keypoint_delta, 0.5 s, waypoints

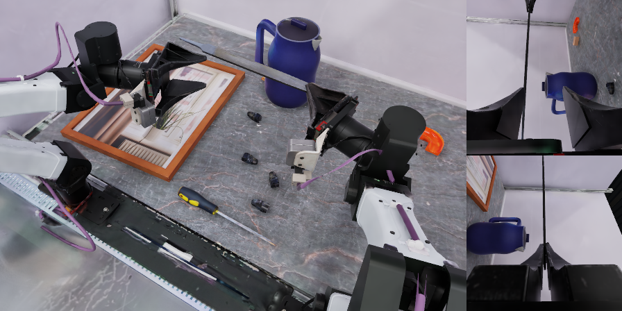R 138 435 491, -71 -4 70, -1 -100 -7, 4. L -68 460 572, 99 4 -15, -6 99 -9, 57. Camera 716, 0 78 62, 100 0 0

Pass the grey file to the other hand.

R501516498497503497498511501 L504500504503496504496486493
